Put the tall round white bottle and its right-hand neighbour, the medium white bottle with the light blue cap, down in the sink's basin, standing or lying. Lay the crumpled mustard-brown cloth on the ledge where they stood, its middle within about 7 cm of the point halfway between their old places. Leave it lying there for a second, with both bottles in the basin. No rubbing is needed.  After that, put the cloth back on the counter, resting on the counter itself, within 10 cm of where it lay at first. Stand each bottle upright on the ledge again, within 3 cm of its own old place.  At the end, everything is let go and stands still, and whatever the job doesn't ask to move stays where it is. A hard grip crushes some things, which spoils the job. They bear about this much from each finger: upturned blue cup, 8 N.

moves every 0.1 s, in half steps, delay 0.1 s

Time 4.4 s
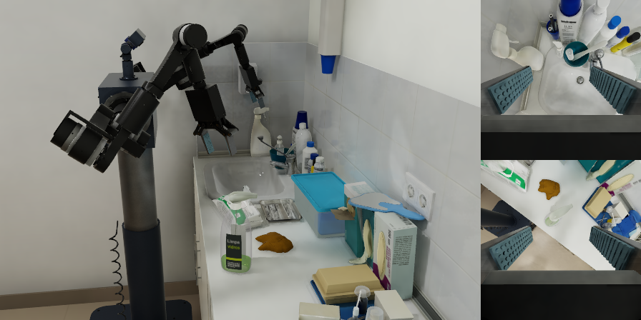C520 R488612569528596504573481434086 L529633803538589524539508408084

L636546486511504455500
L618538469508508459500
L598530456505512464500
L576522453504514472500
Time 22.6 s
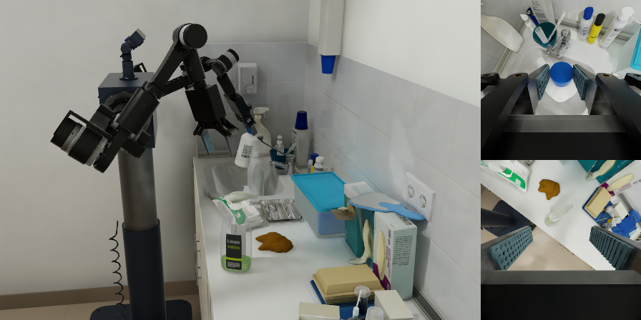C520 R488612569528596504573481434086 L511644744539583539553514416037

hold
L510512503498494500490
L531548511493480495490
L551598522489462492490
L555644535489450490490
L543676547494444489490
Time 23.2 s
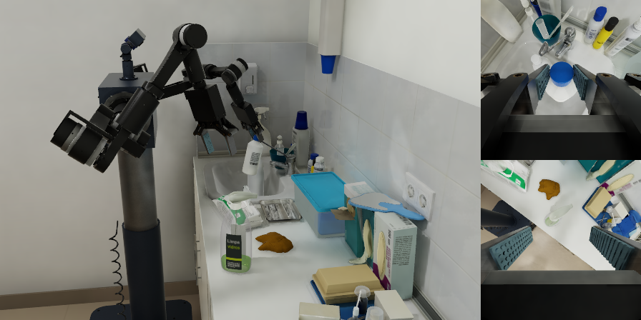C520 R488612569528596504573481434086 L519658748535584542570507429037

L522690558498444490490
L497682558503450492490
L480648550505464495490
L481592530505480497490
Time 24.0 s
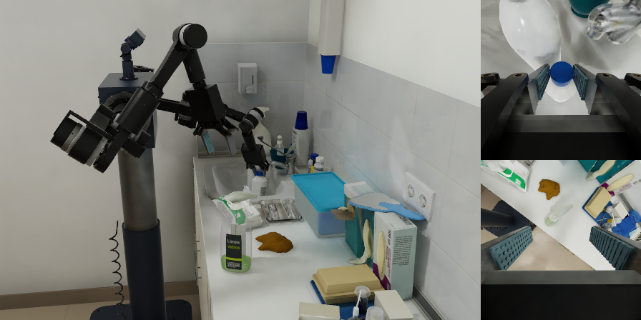C520 R488612569528596504573481434086 L521702763520581556594499467037

hold
L500500500500500500540
L500500500500500500540
L500500500500500500540
L498500500500500500522
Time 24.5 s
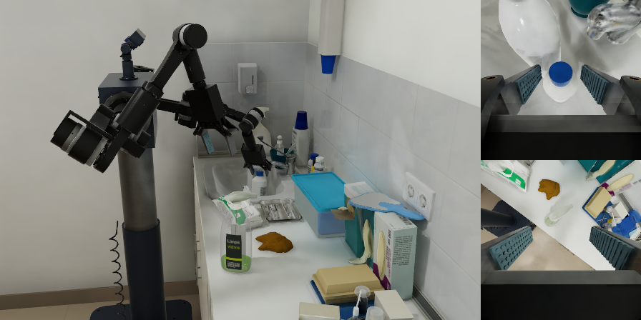C520 R488612569528596504573481434086 L521702763520581556594499467069

L498500500500500500510
hold
hold
hold
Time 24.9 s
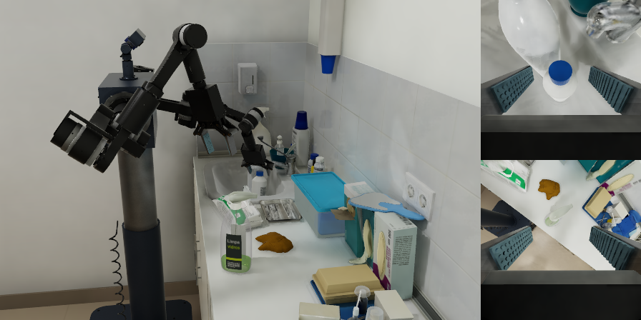C520 R488612569528596504573481434086 L521702762521581555594498467083

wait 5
L503482490500504500500
L511436465496514501500
L514380435493526505500
L504336420495536507500
L483318414499544508500
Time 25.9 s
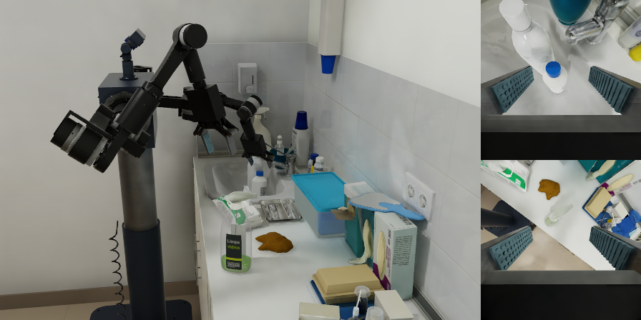C520 R488612569528596504573481434086 L522680750527583548587501451083

L461322421505546507500
L449344438509544507500
L448380456509536507500
L463428476505520505500
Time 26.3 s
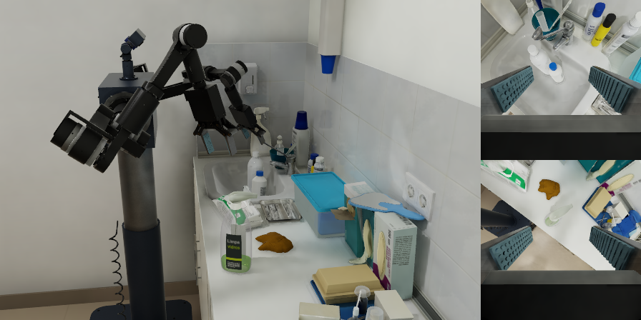C520 R488612569528596504573481434086 L514651737535583543569508428083

L485472492502508500500
L498496500
hold
hold
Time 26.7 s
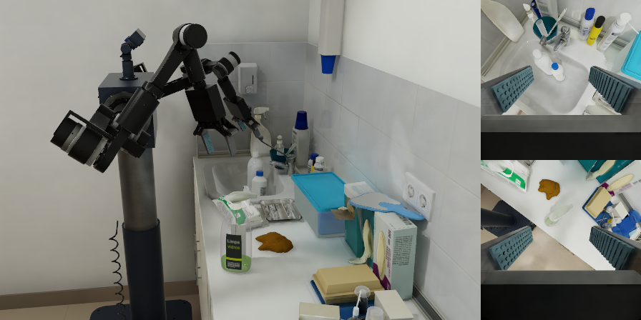C520 R488612569528596504573481434086 L511645736537583542564510424083

hold
R504502503498498500500
R517506507496490501500
R532512513493482503500
R547522521489474504500
R560532529485464508500
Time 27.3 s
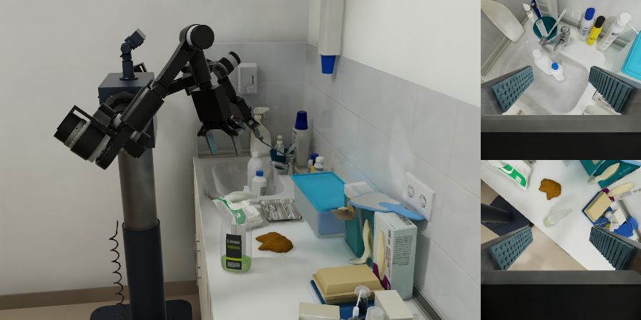C520 R493614571527596504580480443086 L511645736537583542564510424083

R571546539484458510500
R577560550484452510500
R580578559482446511500
R579596569484442512500
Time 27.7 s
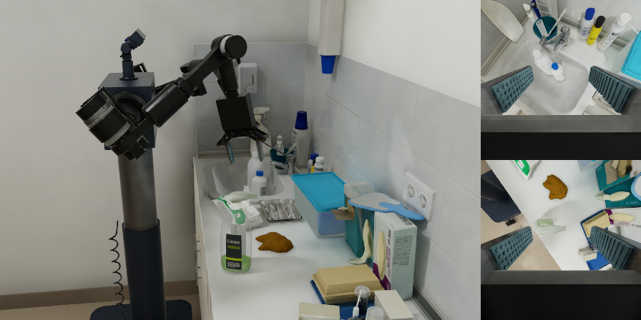C520 R508624580520598500595480475086 L511645736537583542564510424083

R571610578486440514500
R560624584488438514500
R547634590492438513500
R531638592494440513500
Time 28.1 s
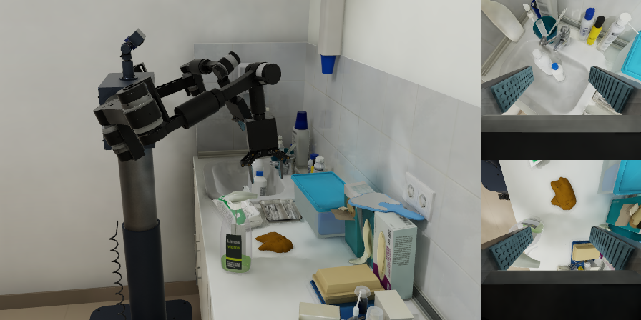C520 R523647597512599498597489522086 L511645736537583542564510424083

R517636590496444514500
R506628584498450512500
R495616576500456510500
R488596563500464510500
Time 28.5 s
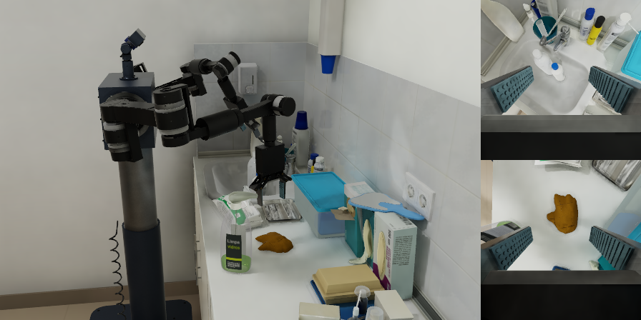C520 R526674615504600499581497559086 L511645736537583542564510424083

R489570547501474508500
R492542529501486504500
R496516512
hold
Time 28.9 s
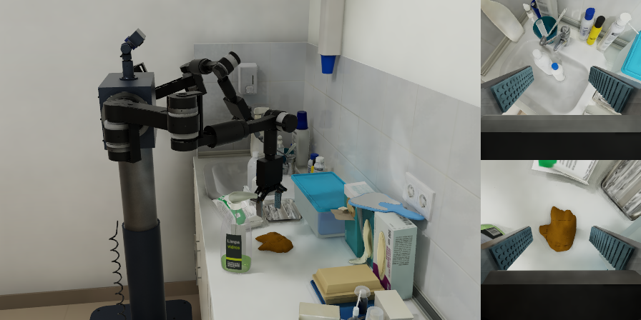C520 R525686623500600500570500571086 L511645736537583542564510424083

hold
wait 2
R502532502500502500500
R504602513500512500500
R497654518500518500500
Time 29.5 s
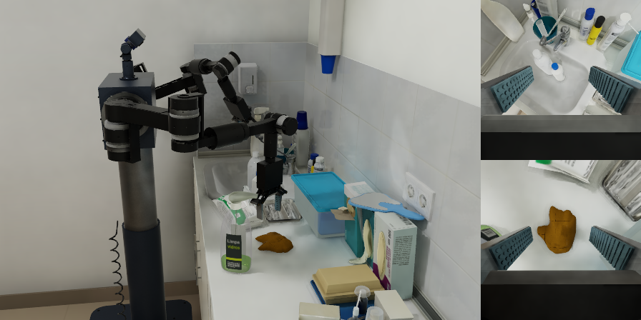C520 R525692624500600500572500570086 L511645736537583542564510424083

R487632516500514500500
R489562506
R496512501
hold
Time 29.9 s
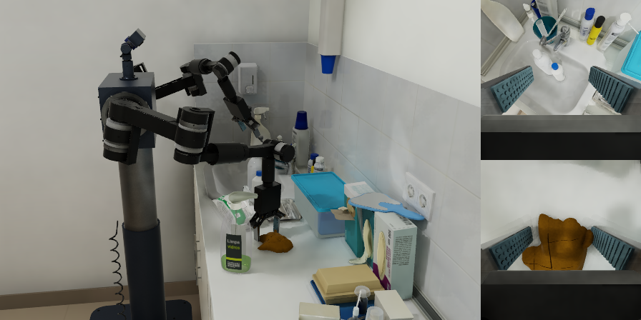C520 R524713626500600500577500564086 L511645736537583542564510424083

hold
hold
R502500498500500500490
R500500500500500500490
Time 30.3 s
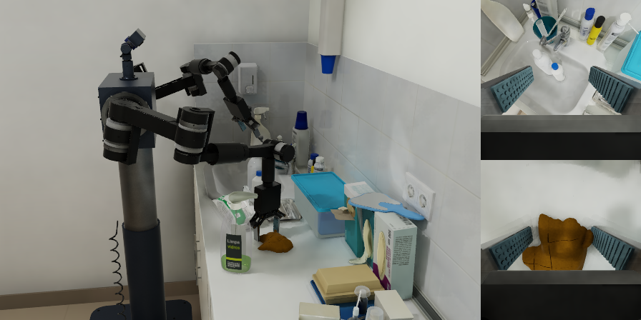C520 R524713626500600500577500564085 L511645736537583542564510424083

R500498500500500500482
R502494500500500500489
R500494500500500500483
R500494500500500500489
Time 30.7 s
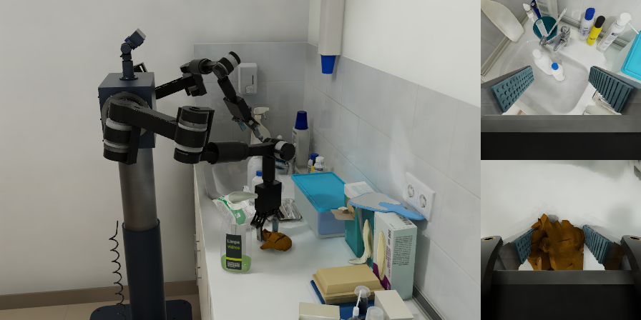C520 R524712626500600500577499564064 L511645736537583542564510424083

R500494500500500500480
R500494500500500500487
R500496500500500500474
R500498500500500502482
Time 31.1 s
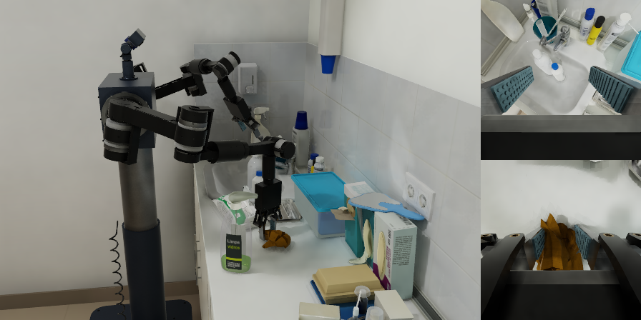C520 R524710627501600501577499564042 L511645736537583542564510424083

R500498498500500500460
R500498498500500500461
R500500500500500500461
hold
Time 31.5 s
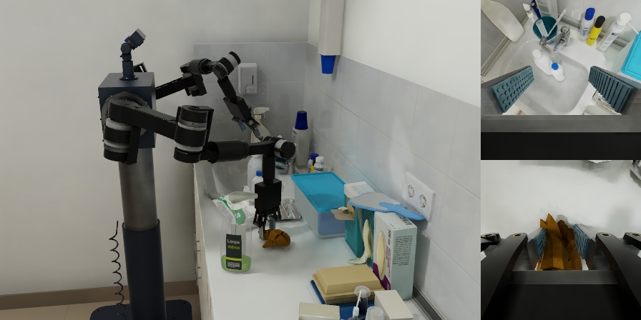C520 R524710626500600501577500564039 L511645736537583542564510424083

hold
hold
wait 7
R500496498
R502488498500510500490
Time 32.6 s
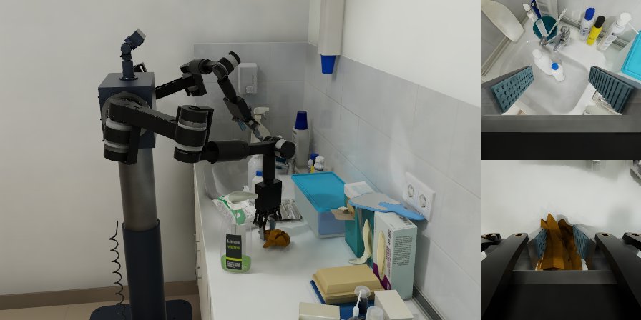C520 R524710626500600500577500564039 L511645736537583542564510424083

R504478499502520500490
R507466497504528501490
R510458498504536501490
R511450496504542499490
